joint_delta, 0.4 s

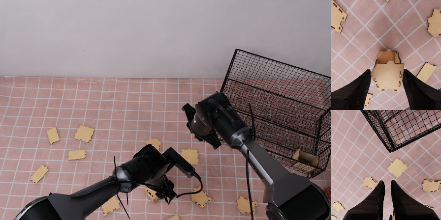R joints 29 108 -93 -2 69 83, 363 -87 153, 15 9 -98, -77 -62 -17, 12. L joints -49 106 -72 -3 58 -3, 231 31 73, 0 0 -100, -70 -71 0, 51. Camera 18 8 939, 47 0 -88, 0 -100 1

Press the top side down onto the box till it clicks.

R500500500500500500499 L502486471505547493489
